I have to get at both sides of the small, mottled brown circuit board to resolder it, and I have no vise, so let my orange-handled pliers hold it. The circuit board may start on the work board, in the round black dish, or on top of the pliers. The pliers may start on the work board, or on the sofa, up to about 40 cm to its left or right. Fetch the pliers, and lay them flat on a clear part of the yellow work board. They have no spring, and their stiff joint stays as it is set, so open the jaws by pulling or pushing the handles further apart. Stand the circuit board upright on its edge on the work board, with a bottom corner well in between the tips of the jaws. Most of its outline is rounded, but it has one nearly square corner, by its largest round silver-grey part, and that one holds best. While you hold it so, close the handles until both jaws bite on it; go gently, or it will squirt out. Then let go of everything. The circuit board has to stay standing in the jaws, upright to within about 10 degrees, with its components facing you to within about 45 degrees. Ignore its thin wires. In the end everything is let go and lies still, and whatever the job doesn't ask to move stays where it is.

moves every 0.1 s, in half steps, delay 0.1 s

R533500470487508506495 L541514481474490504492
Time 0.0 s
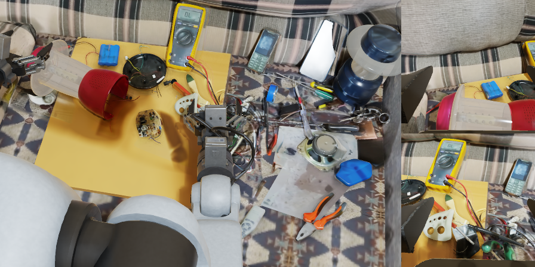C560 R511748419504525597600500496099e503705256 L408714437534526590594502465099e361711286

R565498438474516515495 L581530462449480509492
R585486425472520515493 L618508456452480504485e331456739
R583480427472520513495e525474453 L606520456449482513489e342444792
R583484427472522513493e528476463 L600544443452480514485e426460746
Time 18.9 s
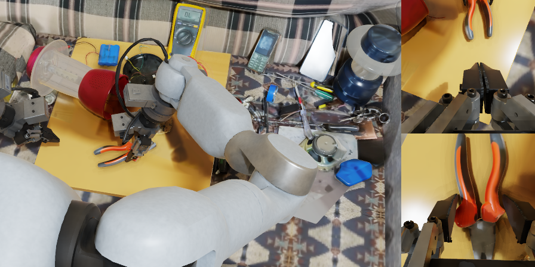C560 R451778397452587490479500598058e531683330 L419751389549587510521499402004e314633359

hold
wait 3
R504472501
R505442503
R519442529501512504500
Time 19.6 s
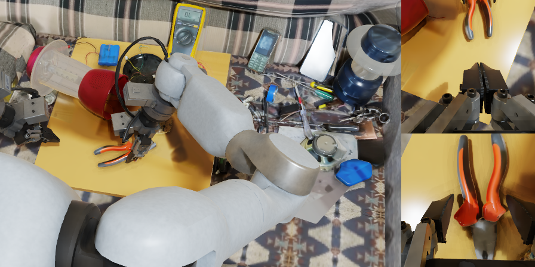C560 R452774397453588489479501598059e532682330 L419751389549587510521499402004e314633359

R531458550501524508500
R548478559501530506500
R550484558501530506500
R533490539501520504500
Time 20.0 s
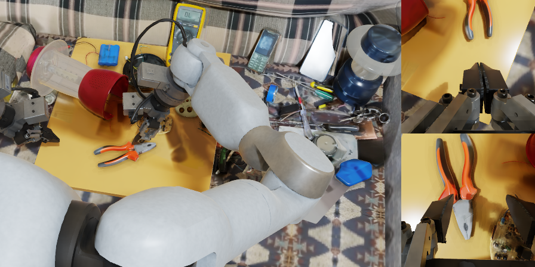C560 R459767408447585499497499600059e536680329 L419751389549587510521499402004e314633359

R533492537499520504500
R531490539499520506500
R536490543501520504500
R522496525500512502500
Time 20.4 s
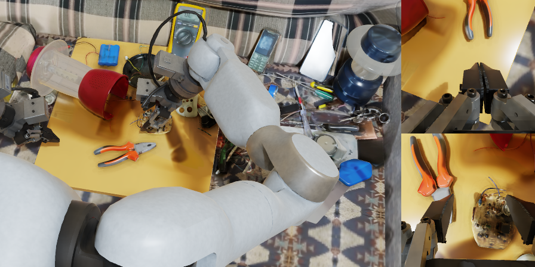C560 R466765415445584506510499600059e537679328 L419751389549587510521499402004e314633359

R515496520500510502500
R515494520500512502500
R517494519500512502500
R515496516498508502500
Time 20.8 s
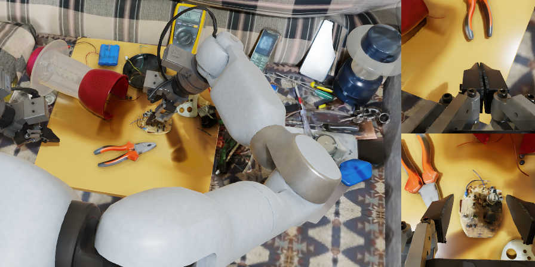C560 R469764419445583510517499599059e537679327 L419751389549587510521499402004e314633359

R513498514498508502500
R511496514500506502500
R508496513500506502500
R510496512500506502500
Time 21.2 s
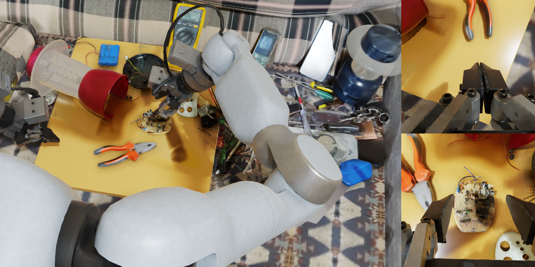C560 R471763421444582512521500598059e537679327 L419751389549587510521499402004e314633359

R508496511500506502500
R505498507
R504500501
hold
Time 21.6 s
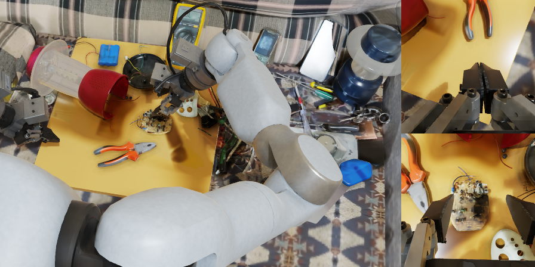C560 R472763423444582513523500597059e537679327 L419751389549587510521499402004e314633360

hold
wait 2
R502512500500502500491 L525518504
R502524502500502498491 L550534508500498500500
R502522500500500498490 L541528505
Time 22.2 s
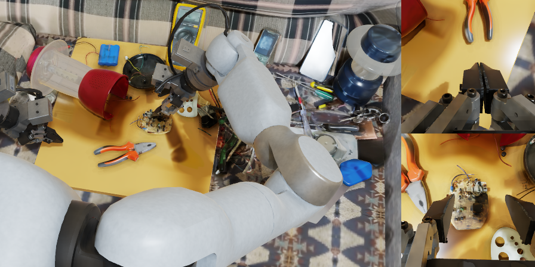C560 R473765423445582514525500597053e537679327 L424754389549587510521499402004e318635363

R498522498500500500485 L536528510
R500526500500500500487 L549536512500496500500
R499524496500500500492 L540528509
R500522498500502500489 L534528509
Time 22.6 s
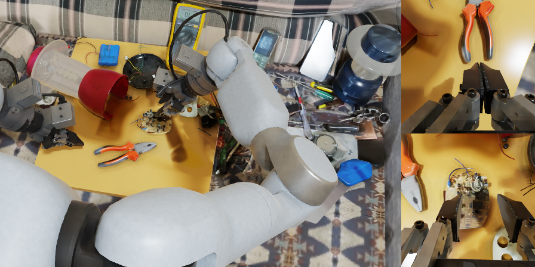C560 R473769423445582515525500597037e536681327 L433761390549587510522499403004e327642371

R502524498500502500490 L539532514502496502500
R500522500500500500493 L542528507
R500518500 L524528508
R498516500 L514530510
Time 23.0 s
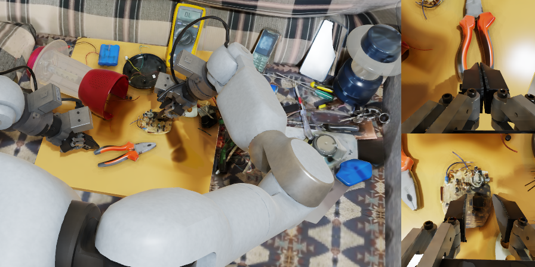C560 R473772423445582515526499597030e535682327 L440765391548587511523500403004e333646374

R498516498 L512528508
R498512498 L509518505
R498510498 L505514505
R498510498 L503516506
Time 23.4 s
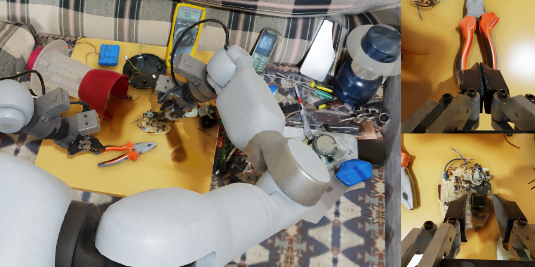C560 R473775423445582515526500597030e534682328 L442769392548587511523500403004e336649375

R498510498 L501518506
R498510498 L501516504
R498510498 L502516502
R498508498 L502514502
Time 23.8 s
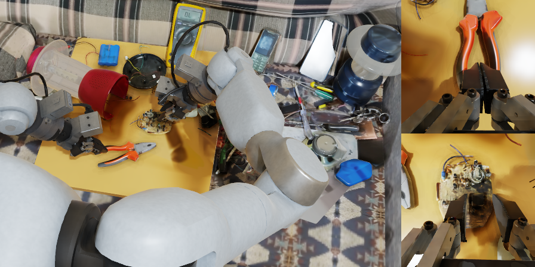C560 R473776423445582515526499597030e533682328 L443772392548587511524500403004e338650376

R498506498 L498510502
R498504498 L496504503
R496502499
R496502499
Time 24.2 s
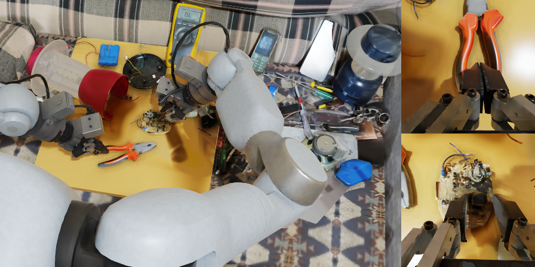C560 R473777423445582515526500597030e533683328 L443773393548587512524500403004e338651376

R496502499
hold
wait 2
L498508500
L498512500
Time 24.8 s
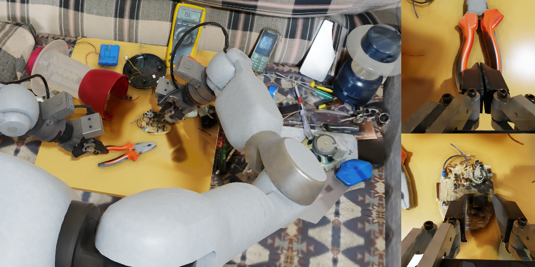C560 R473777423445582515525499597030e532683328 L443774393548587512524500403004e338652376

L500512500
L504510499
L504512499
L504514497
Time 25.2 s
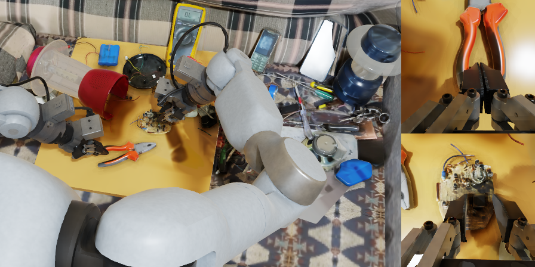C560 R473777423445582515525499597030e532683328 L443776393548587512524500403004e339653376

L504512497
L502510498
L502508500
L504508499
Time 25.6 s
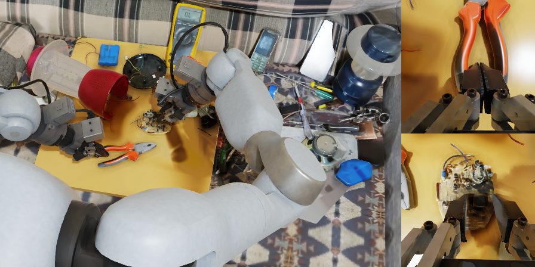C560 R473777423445582515525499597030e532683328 L442778393548587512524500403004e340654376

L504508497
L504510497
L502510498
L499514496
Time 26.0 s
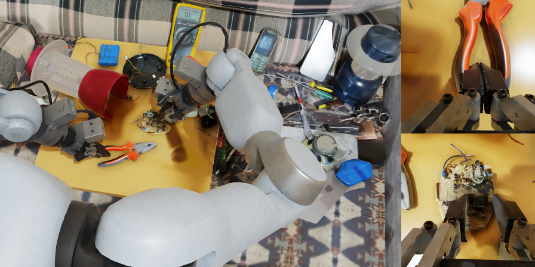C560 R473777423445582515525499597030e532683328 L444779394549586512524500403003e340655376

L500500500500500500500
L500500500
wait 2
R500500500500500500493 L498498498
R500500500500500500493 L498496498
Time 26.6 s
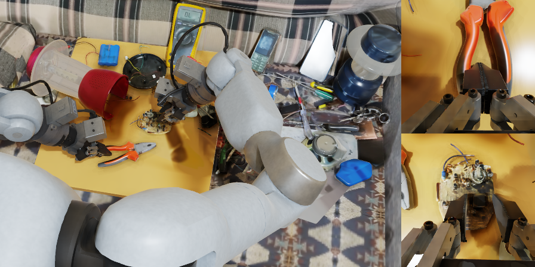C560 R473777423445582515525499597028e532683328 L444779394549586512524500403003e341655376

R500500500500500500486 L500496498500500500540
R500500500500500500486 L502498500500500498540
R500500500500500500487 L500498502500500500540
R500500500500500500490 L499500504500500500524
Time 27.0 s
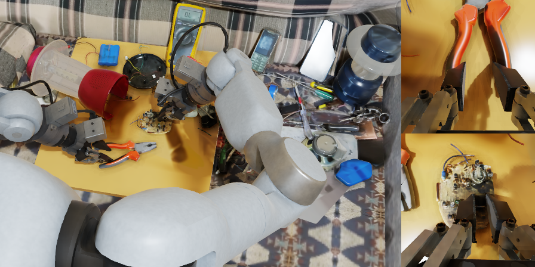C560 R473777423445582515525499597013e532683328 L444779393549586512524500403043e341655376

R500500500500500500492 L499500504500500500512
R500500500500500500495 L501500504502500500505
R500500500500500500495
hold
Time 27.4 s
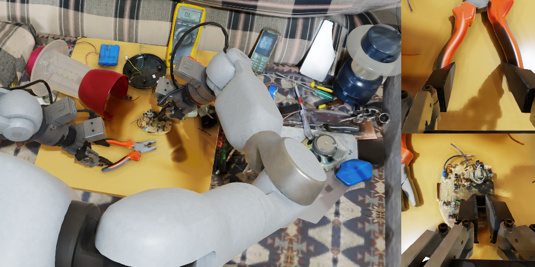C560 R473777423445582515525499597012e532683328 L444779394549586512524500403054e340654376

hold
L502478500
L502456500
L519450503500500500509
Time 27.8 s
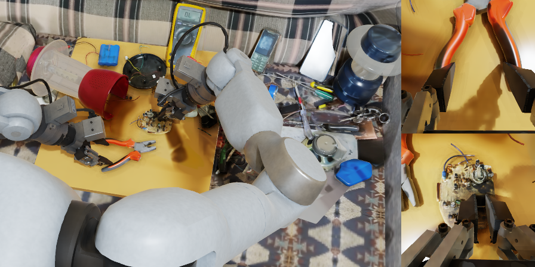C560 R473777423445582515525499597012e532683328 L443775394549586513524501403055e340653376

L535454504500500498509
L546462507500500498524
L542470509500500500519
L537476506500502500513
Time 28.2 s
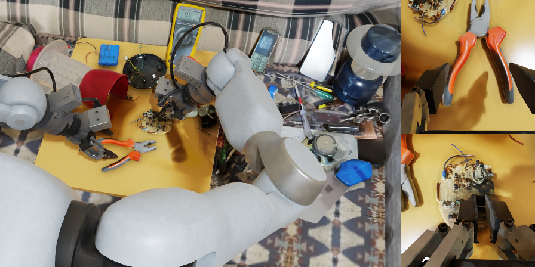C560 R473777423445582515525499597012e532683328 L450768395549586512524500403077e341650378

L521486505
L515490506500500500518
L515490506500500500518
L519488505502500500514
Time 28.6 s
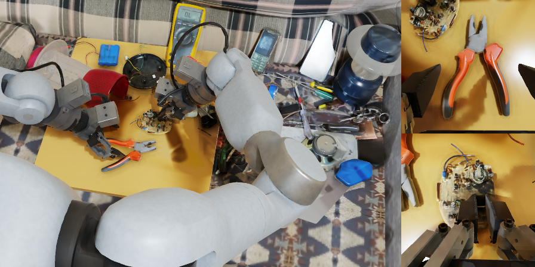C560 R473777423445582515525499597012e532683328 L454765396549586512524500403095e344650380

L515490506
L514490502e518484513
L517490503e519482515
L515490506
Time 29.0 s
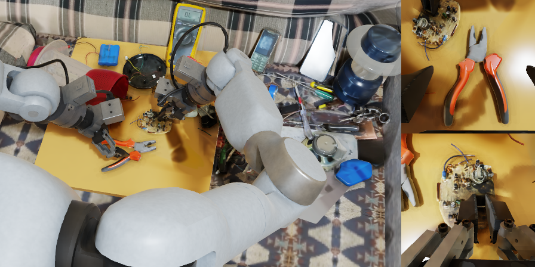C560 R473777423445582515525499597012e532683328 L457764397549586513524501403098e346649381

L509496503
L502498502
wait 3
R502470500502498500490
R504442499504496499490
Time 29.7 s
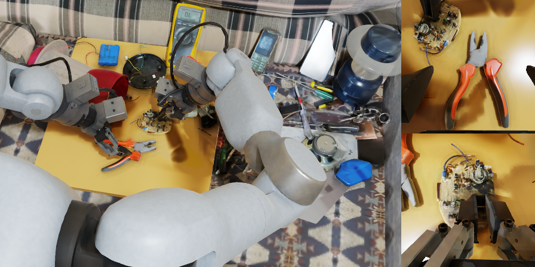C560 R473776423445582515525499597012e535682327 L457763397549586513524501403098e347648382

R514440500529480491490
R520454501550464483490
R522470486555458477490
R520472485553458475490
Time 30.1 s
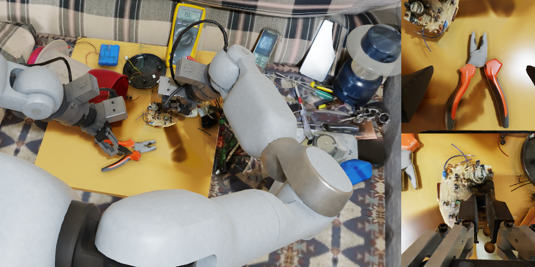C560 R478766423450582528504470595012e543678320 L458763397549586513524501403098e347648382

R518470485550456473490
R520472485550458469490
R517474481549458465490
R512476476547458464490
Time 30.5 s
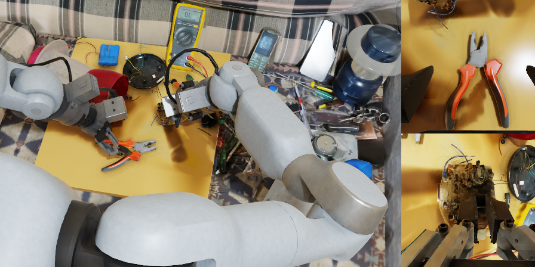C560 R484761422459579545466441574012e553672310 L458763397549586513524501403098e347648382

R507478468544460462490
R504480463542462460490
R501482459542462459490
R499482460541462457490
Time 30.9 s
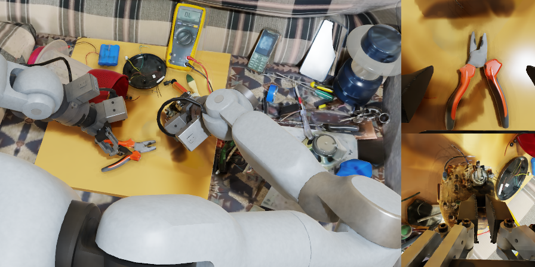C560 R486756416468574560431439539012e559667303 L458763397549586513524501403098e347648382

R495490458537464453490
R489494457534466450490
R483500458534468448490e499508482
R481508457534470448490e494516487
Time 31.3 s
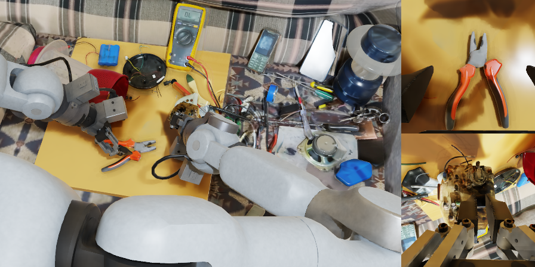C560 R486755410478566572407465504012e561665299 L458763397549586513524501403098e347648382

R477516459530472446490
R475518462527472443490
R473532474515484467490
R474552480503496493490
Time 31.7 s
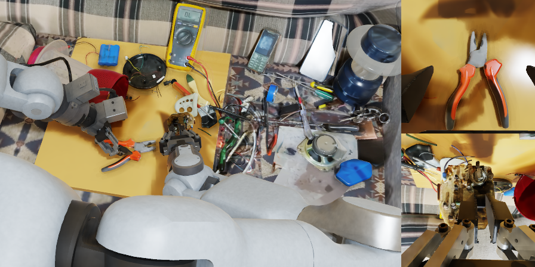C560 R481759403486558581401500483012e558669299 L458763397549586513524501403098e347648382

R489544494
R495536497
R498516500
R500506502
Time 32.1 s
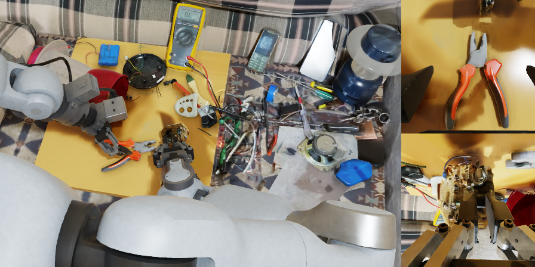C560 R479766402486557581401500484012e555673300 L458763397549586513524501403098e347648382

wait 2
R498496502
R498496502
hold
R488502500
R478506500
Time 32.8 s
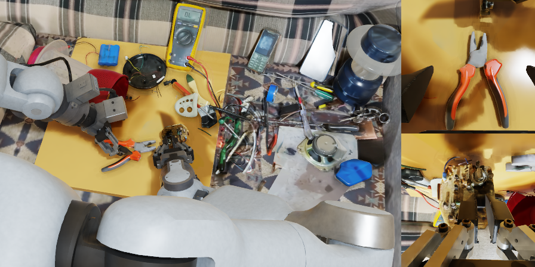C560 R478766402486557581401500484012e554675301 L458763397549586513524501403098e347648382

R473508498
R487508496
R491506497
R491506495
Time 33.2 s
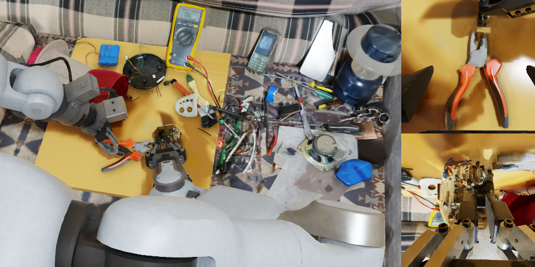C560 R475767402486557581401499484012e553677302 L458763397549586513524501403098e347648382

R485506494
R491506495
R491504495
R491504495
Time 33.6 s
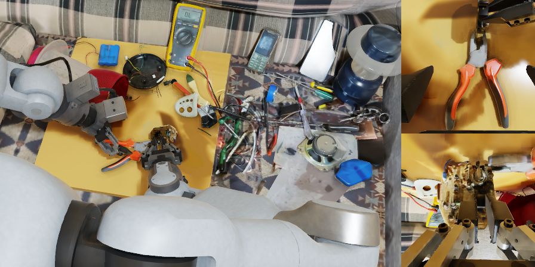C560 R472767402486557581401499484012e552678302 L458763397549586513524501403098e347648382

R491504495
R497504496
hold
hold
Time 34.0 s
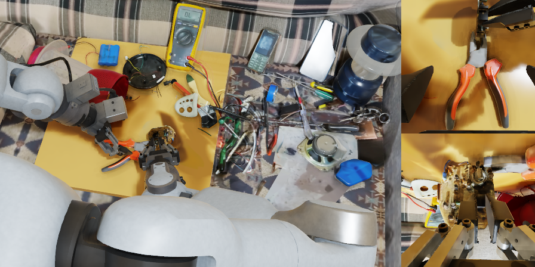C560 R471768401486557581401499484012e551678303 L458763397549586513524501403098e347648381

hold
R500502498500498498490 L475514494498502500500
R500504498499498496490 L449528488
L452528492
R500500500 L459526487498502500500
R500500500 L461524486
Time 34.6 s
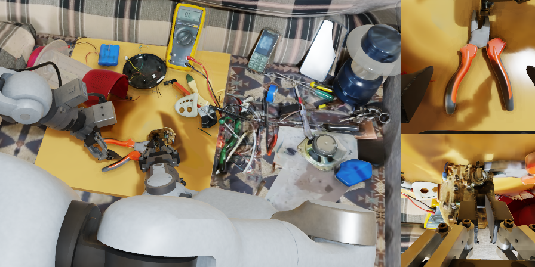C560 R471768401487558581401501483012e551678303 L449768396550586512522500403098e342648379

R500502502 L449530488498502502500
L474518490
R498502500 L485516496
L486522498
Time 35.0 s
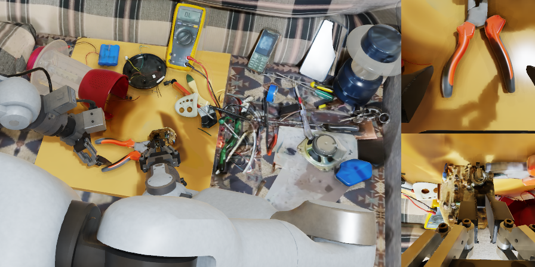C560 R472769401487558581401501483012e551679303 L445771394549586511521500402098e340648378

R498502500 L483528495
L486520498
L492516499
L496516501
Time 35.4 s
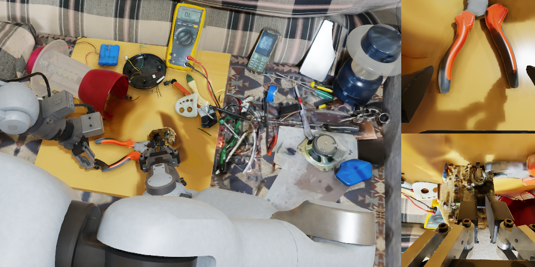C560 R472769401487557581401501483012e551679303 L443775394549586511521500402098e340650378

L496520499
L496520499
L496520499
L498512498
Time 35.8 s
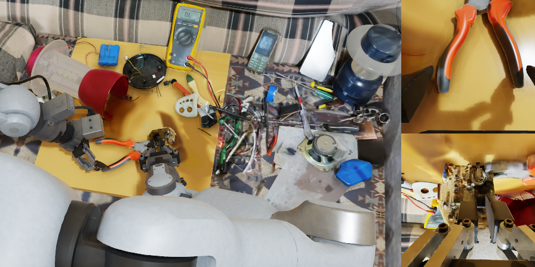C560 R471769401487557581401501483012e551679303 L443777394549587511522500402098e341651378

L498506498
L498504498
L498504498
L498502498
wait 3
L498500500500500500495
L498500500500500500495
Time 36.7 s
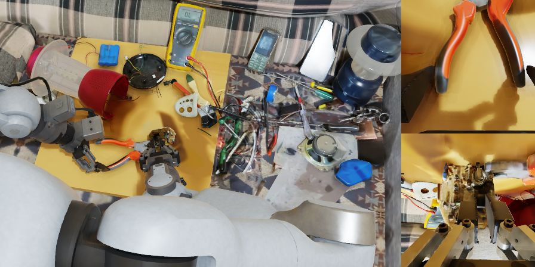C560 R471769401487557581401501483012e551679303 L443778394549587511521500402097e341652378

L498500500500500500492
L500500502500500500492
L500500502500500500492
L500500500500500500492
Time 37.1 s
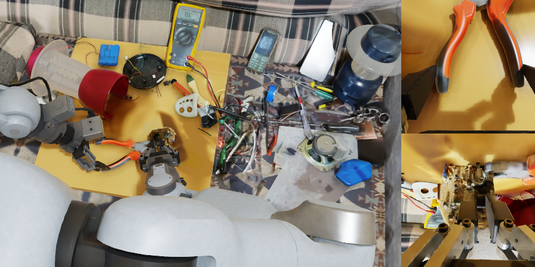C560 R471769401487557581401501483012e551679303 L442778394549587511521500402088e341652378

L500500500500500500492
L500500500500500500492
L500500500500500500492
L500500500500500500492
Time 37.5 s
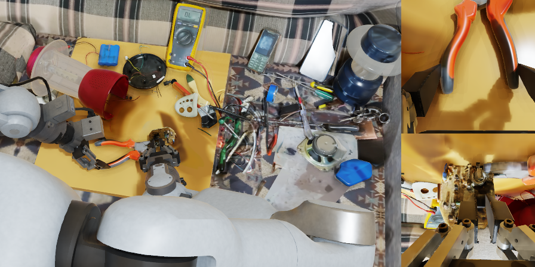C560 R471769401487557581401501483012e551679303 L442778394549587511521500402078e341652378

L500500500500500500492
L500500500500500500492
L500500500498500500492
L500500498498500500495
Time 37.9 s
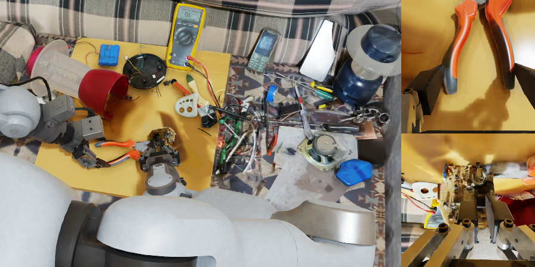C560 R471769401487557581401501483012e551679303 L442778394549587510521500402073e341651378

L500500498500500500495
L502500500500500500506
L502500500
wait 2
R498500498500500500514
R498500498500500500510
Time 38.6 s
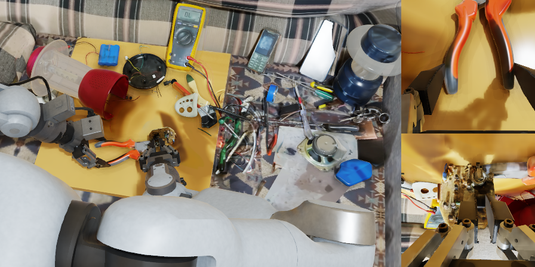C560 R471769401487557581401501483013e551679303 L442778394549587510521500402073e341651378

R500500500500500500508
R503496506
R503494506
R503496506
R503496506
